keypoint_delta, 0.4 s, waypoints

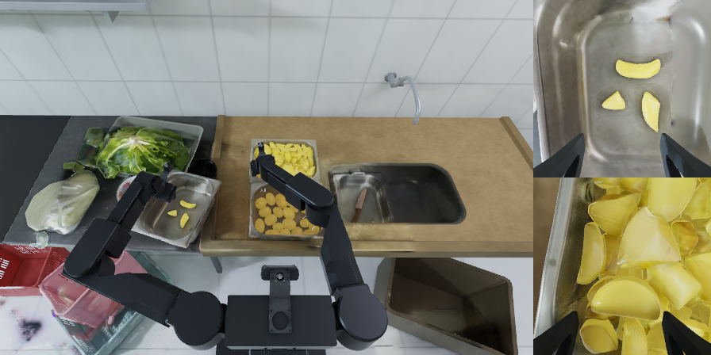R -6 1073 770, -7 91 40, 99 0 16, 64. L -390 994 585, 8 97 23, 95 0 -33, 59. Camera 1352, 1 83 56, 100 -1 0

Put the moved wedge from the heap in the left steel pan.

R520454494496499499505499500 L603505551509499505488499504
